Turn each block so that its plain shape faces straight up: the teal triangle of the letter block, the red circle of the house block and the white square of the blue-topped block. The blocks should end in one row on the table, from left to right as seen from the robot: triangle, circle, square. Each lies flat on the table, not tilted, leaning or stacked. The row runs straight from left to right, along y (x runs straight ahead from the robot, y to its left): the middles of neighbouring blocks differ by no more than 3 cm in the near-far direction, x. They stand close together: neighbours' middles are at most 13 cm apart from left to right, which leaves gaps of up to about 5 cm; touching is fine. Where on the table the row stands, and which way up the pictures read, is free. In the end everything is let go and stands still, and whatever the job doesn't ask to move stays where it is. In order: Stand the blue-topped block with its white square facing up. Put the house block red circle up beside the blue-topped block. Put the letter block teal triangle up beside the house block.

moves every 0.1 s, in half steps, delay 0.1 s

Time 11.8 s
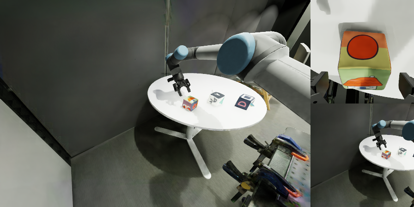C534 R554599422536578450581500559085

R526538473
R526542473
R524540474
R519528482
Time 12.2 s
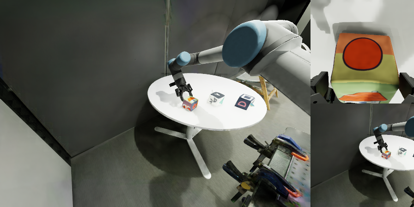C534 R558607417536578450581500559085

R517516487
R509502496501500502470
R505494502501500502470
R501492504502500499471
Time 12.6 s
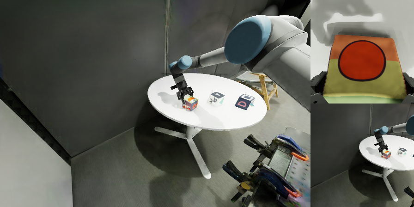C534 R560611414536578450581501559077

R503492503502500499485
R503494503502500499489
R503496501501500502489
R503496501500500500489
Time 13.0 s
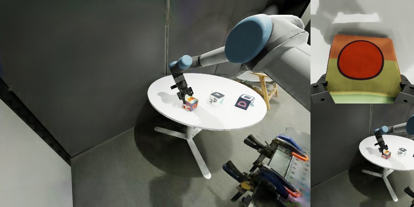C534 R560610415536579450581500559066

R503496501
R501496502
hold
hold
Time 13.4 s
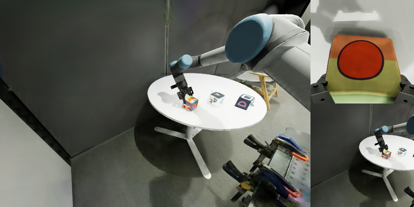C534 R560610415536579450581500559066

R500486500
R500472500
R515440488507504495490
R529420474514508492490
R558416455535522480490
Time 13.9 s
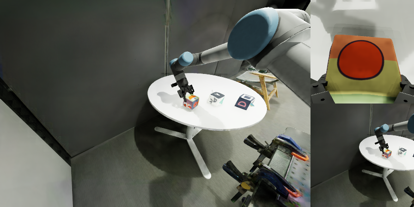C534 R561604413537579451582498558066

R575430444551530472490
R592448439566540466490
R594458443571542467490
R599472450575546472490
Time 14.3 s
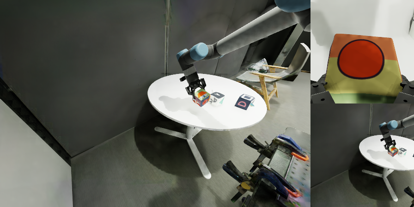C534 R575592403543585471588467535066

R602478453576546473490
R609486461576544480490
R611492466577544484490
R615500476577542490490
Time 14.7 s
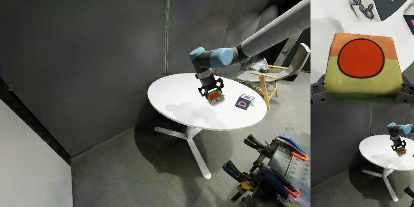C534 R594588395552585499584448488066

R613506481578542492490
R609512489576538497490
R605518494575536499490
R597526502568530504490
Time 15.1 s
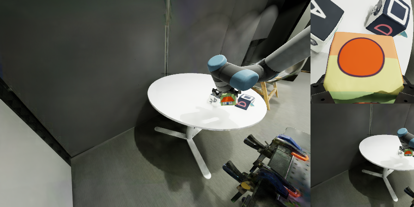C534 R614589393559577525574462444066

R591534504563528504490
R586548512553522505490
R587558516547520506490
R566572516527512505490
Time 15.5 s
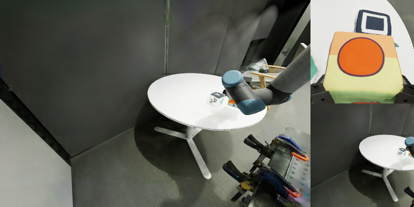C534 R631595395562565544563492423066

R545576511513506501490
R519564506
R510548503
R502526499500500500519
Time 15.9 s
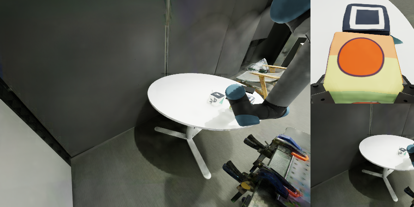C534 R638607397563561547560500420066

R500514500500500500519
R500504500500500500519
R500504500500500500511
hold
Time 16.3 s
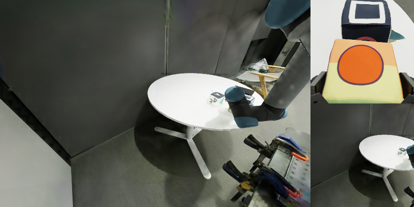C534 R638609397563561548560500420084

hold
hold
hold
R491492493
R482482486
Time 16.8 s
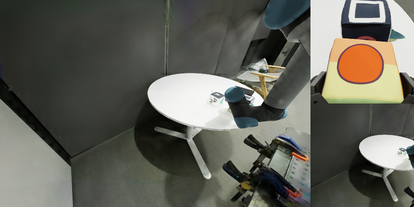C534 R638609397563561548560500420084

R462462472
R449450462
R448450477487484505500
R458460497476466509500
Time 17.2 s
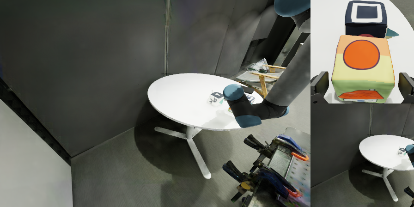C534 R632603392563562548561500421084

R470472522463436514500
R473476531459420516500
R481480541463404516500
R482480543472400515500
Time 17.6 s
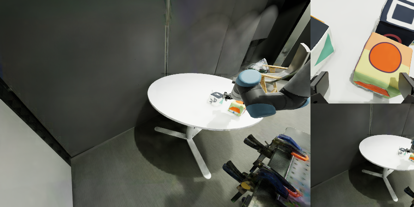C534 R626598396536577552587491452084

R485484544486396514500
R483482545495394515500
R487484544507406512500
R488482541515416511500
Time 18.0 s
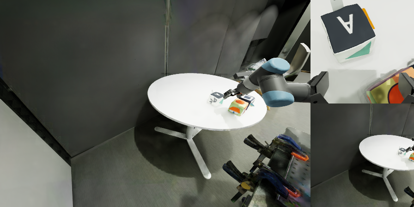C534 R622596404493584554599498517084

R490486536514446508500
R493488533508466505500
R496494519503488501500
R499498509
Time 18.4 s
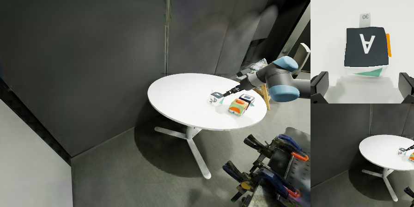C534 R621593410470579553588500548084

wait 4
R497506503
R497512510500502500500
R491528521
R485538529
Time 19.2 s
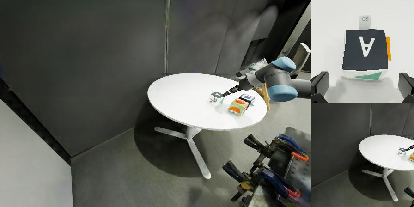C534 R620595412470579553587500549084

R479550536
R478554538
R479552536
R480548533
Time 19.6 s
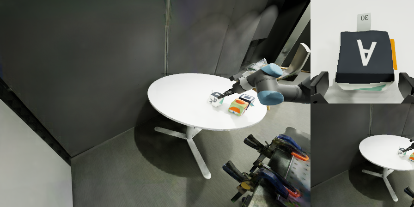C534 R617604418470579553587500548084

R486534525
R490524519
R495508508500500500471
R499500503500500500471
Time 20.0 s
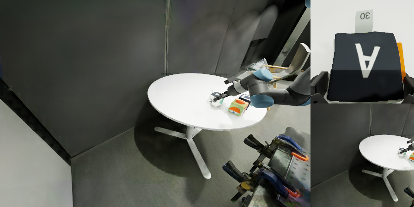C534 R615610422470579553587500548084

R499496498500500500471
R500498500502500499485
R498498501502500499491
R499498498500500500491
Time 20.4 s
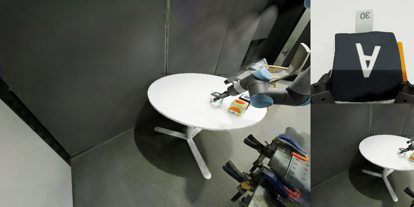C534 R615610423471579554588500548065

R499500498500500500491
hold
hold
hold
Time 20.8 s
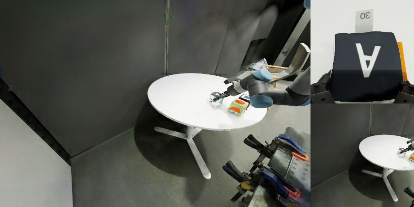C534 R615610422471579554588500548065

hold
R499486498
R499472498
R488448485503490484490
R476434471506480466490
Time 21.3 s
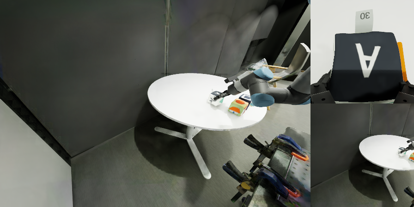C534 R614606422471579554587498549065

R468438454510462436490
R467452448511454421490
R471466440507446412490
R476470436501446412490
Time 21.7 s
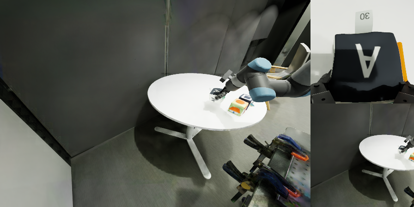C534 R609597414491584554566465566064

R485480431495446412490
R492484428490446412490
R505494428484448412490
R511498427479448412490
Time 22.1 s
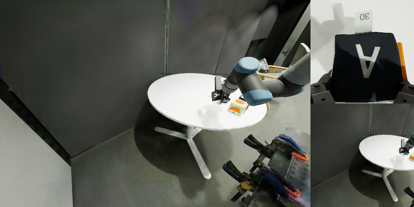C534 R607593401520583552513445582064

R522508429473450412490
R528516432469452413490
R536528437464456417490
R541538439461460421490
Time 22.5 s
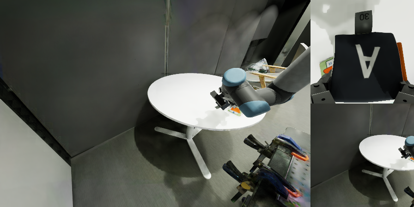C534 R612595387551570550455473585064

R534556455471474445490
R525568471483484466490
R510560488494494489490
R505544496
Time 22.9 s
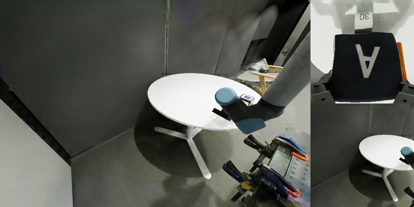C534 R617605381563562548441498581064

R498520501500500500521
R499510503500500500521
R499502503502500499521
R500502504500500500512
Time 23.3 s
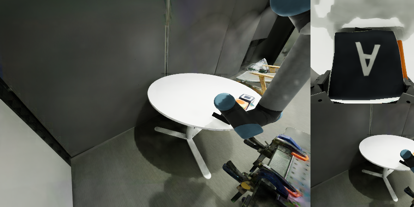C534 R617609380563562547440499580078

hold
R500498504
hold
hold
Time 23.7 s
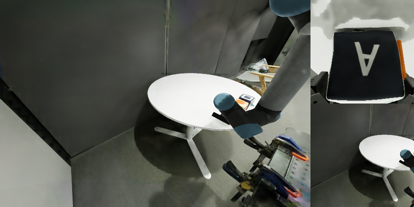C534 R617609381563562547440500580085

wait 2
R491490493
R480482486
R455454466
R437436451
R433412446
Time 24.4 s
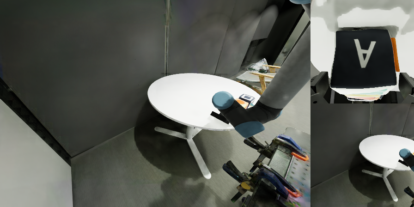C534 R612604377563562547440499580085

R441406452
R459424466
R474450476
R489480489
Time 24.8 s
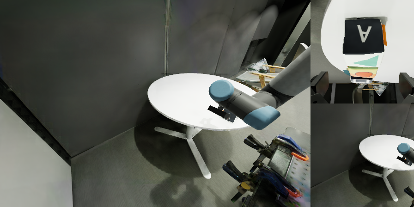C534 R602589370563562547440499580085

R495492493
hold
hold
hold
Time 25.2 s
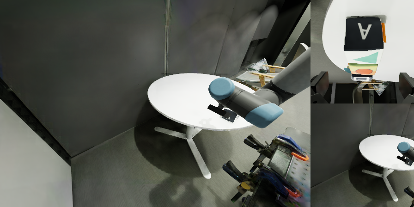C534 R602587369563562547440499580085

hold
hold
hold
hold
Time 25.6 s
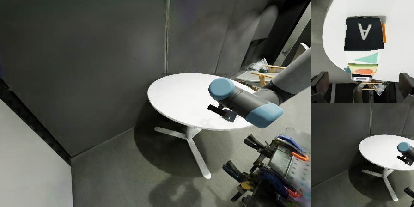C534 R601587369563562548440499580085

hold
hold
hold
hold
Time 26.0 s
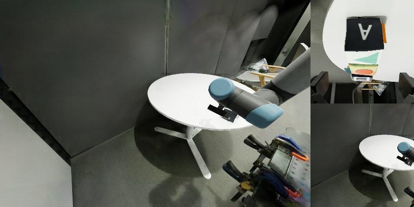C534 R601587369563562548440499580085

hold
hold
hold
hold
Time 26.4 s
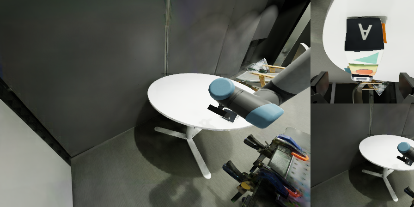C534 R601587369563562548440499580085

done
